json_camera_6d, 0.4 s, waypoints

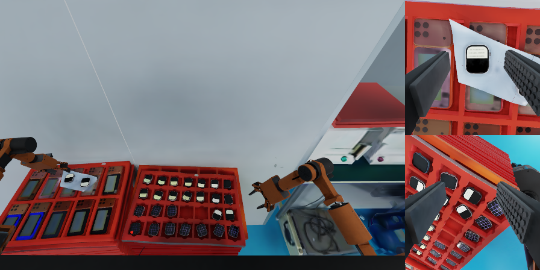R 231 285 840, -25 53 81, 44 81 -39, 54. L -688 177 941, -5 43 90, 99 -11 11, 58. Base. Camera 926, 0 -69 -72
{"right": {"position": [0.231, 0.285, 0.840], "rotation": [0.862, -0.260, 0.436, 0.441, 0.808, -0.391], "gripper": 0.054}, "left": {"position": [-0.688, 0.177, 0.941], "rotation": [-0.147, -0.898, 0.415, 0.988, -0.111, 0.110], "gripper": 0.058}, "base": [0.000, 0.000, 0.000]}

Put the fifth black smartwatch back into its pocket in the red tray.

{"right": {"position": [0.231, 0.285, 0.840], "rotation": [0.863, -0.259, 0.434, 0.440, 0.808, -0.392], "gripper": 0.055}, "left": {"position": [-0.685, 0.205, 0.973], "rotation": [-0.147, -0.891, 0.430, 0.989, -0.118, 0.094], "gripper": 0.060}, "base": [0.000, 0.000, 0.000]}
